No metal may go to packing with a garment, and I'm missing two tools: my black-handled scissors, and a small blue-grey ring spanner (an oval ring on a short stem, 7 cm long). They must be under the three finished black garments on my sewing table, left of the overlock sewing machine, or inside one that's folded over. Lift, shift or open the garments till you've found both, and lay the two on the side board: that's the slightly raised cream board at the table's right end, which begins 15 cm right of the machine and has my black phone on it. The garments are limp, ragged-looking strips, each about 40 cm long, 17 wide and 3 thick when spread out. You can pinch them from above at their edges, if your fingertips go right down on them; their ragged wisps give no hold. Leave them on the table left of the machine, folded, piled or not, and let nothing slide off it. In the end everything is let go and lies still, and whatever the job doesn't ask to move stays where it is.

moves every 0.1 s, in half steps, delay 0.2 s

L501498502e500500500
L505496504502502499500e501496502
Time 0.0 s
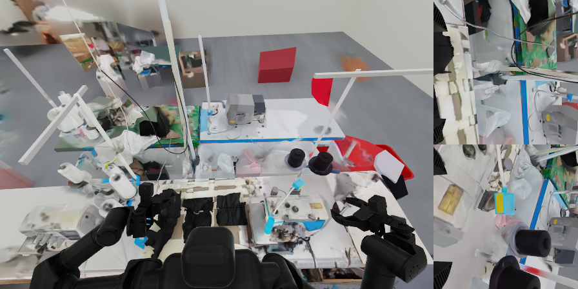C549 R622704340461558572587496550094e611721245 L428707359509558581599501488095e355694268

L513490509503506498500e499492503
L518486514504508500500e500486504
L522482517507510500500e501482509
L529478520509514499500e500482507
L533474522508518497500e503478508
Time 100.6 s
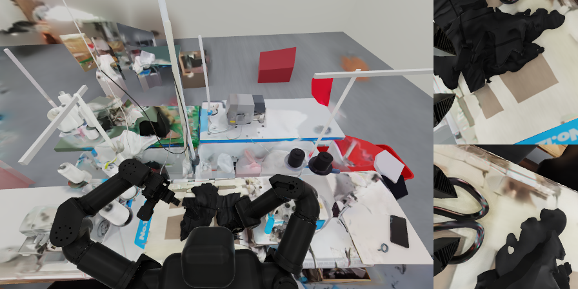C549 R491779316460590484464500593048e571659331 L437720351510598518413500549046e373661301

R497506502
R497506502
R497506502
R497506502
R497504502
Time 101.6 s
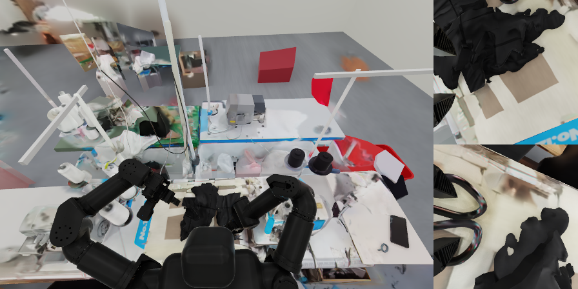C549 R490781315460590484464500593049e569661333 L437720351510598518413500549046e373661301

hold
hold
R502496503
R504490502
R504492502
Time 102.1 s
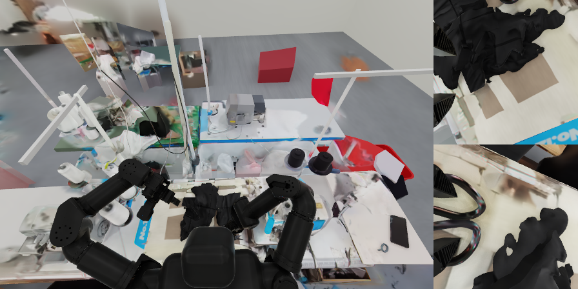C549 R490781316460590485464500593049e569661333 L437720351510598518413500549046e373661301

hold
R500500500500500500460
R500500500500500500460
R500500500500500500460
R500500500500500500471
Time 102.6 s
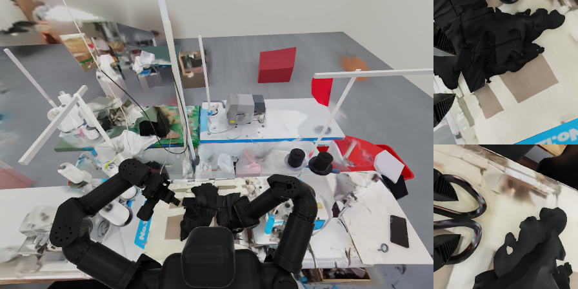C549 R490780316460590485464500593030e570659332 L437720351510598518413500549046e373661301

R500500500500500500471
R500500500500500500471
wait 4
R502454503
R505410508
R499384517
R499384517
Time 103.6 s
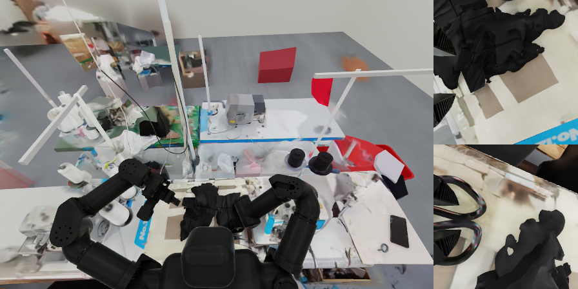C549 R491769316461591483465502594030e574653324 L437720351510598518413500549046e373661301

R501384521504502502490
R504386526
R511388533504510502490
R514390541504518502490
R517390546505522504490
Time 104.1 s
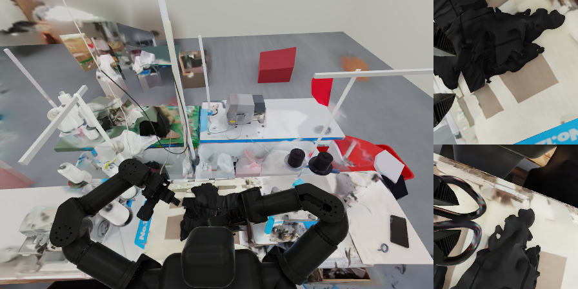C549 R494744320460590484468502595030e583641307 L437720351510598518413500549046e373661301

R516392549505520504490
R518392548504520502490
R518390548504520502490
R518390548504520502490
R520390547502522503490
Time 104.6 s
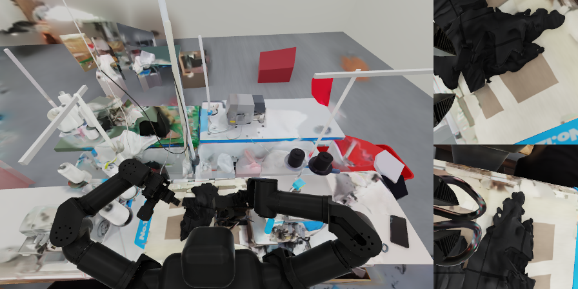C549 R499719330458590492486502599030e590637291 L437720351510598518413500549046e373661301

R509432530502514503490
R500472514
hold
hold
hold
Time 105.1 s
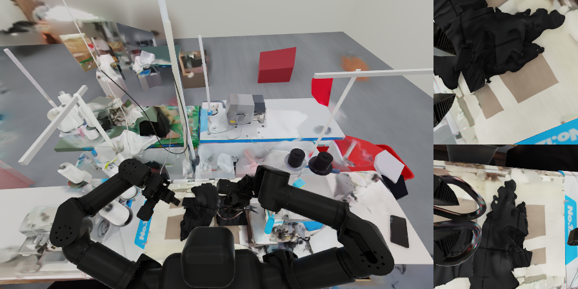C549 R502705336456590497495501600030e591635285 L437720351510598518413500549046e373661301

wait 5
R504500507500502500490e502500499
R516496525503512501490e501500494
R535490556504526500490e500498486
R558482582507538500490e499494479
R584478601508550502490e500494474
R615472612510560501490e501494468
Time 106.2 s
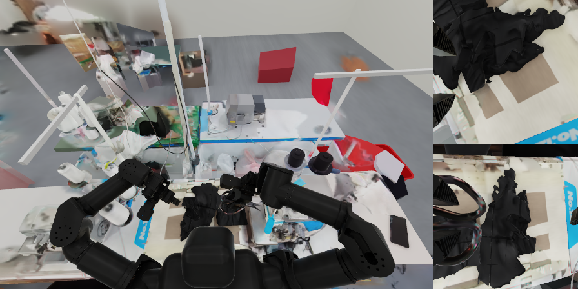C549 R508703345456590507511498599030e591634282 L437720351510598518413500549046e373661301

R649466614511568498490e500494462
R682458606512576500490e500494458
R713454588512580500490e502496451
R739452561512584500490e503500448
R758452527511586498490e504502446
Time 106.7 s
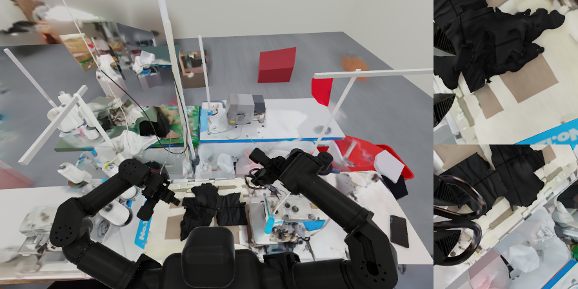C549 R548694372471588538566490575030e591633273 L437720351510598518413500549046e373661301

R767454489509586499490e504504443
R764460450510584501490e503506441
R753468417508582502490e503510441
R733478389505578504490e504512446
R703488373503570505490e504514450
